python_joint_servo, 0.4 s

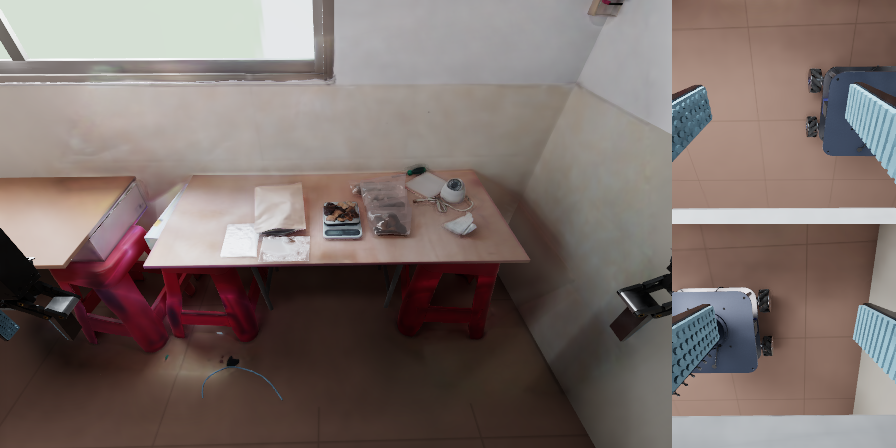R joints 29 4 -114 106 115 33, 329 -424 368, 0 3 -100, -2 -100 -3, 84. L joints -22 6 -110 80 -111 152, 363 445 315, -3 1 -100, 1 -100 -1, 84. Torso joints 135. Base. Camera 107 4 764, 75 -1 -66, -1 -100 0
right.servo_j([0.514, 0.068, -1.986, 1.855, 2.011, 0.570])
right.gripper.move(0.084)
left.servo_j([-0.382, 0.104, -1.922, 1.394, -1.942, 2.649])
left.gripper.move(0.084)
torso.move(0.135)
base.move(0.000, 0.000, 0.000)

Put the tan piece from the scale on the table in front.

right.servo_j([0.514, 0.068, -1.986, 1.855, 2.013, 0.568])
left.servo_j([-0.382, 0.104, -1.922, 1.394, -1.942, 2.648])
base.move(0.011, 0.000, 0.022)
